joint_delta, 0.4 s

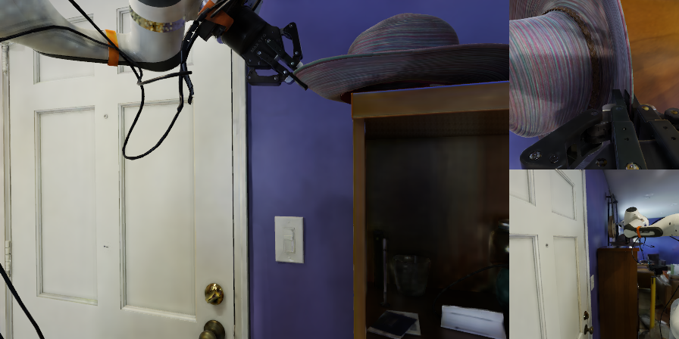R joints -5 -24 -30 -102 -41 121 -47, 373 -468 52, 26 -69 -67, -21 64 -74, 7. Camera -153 -711 -100, 83 55 0, 55 -83 -1

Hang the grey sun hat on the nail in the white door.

R500488535539494446489493
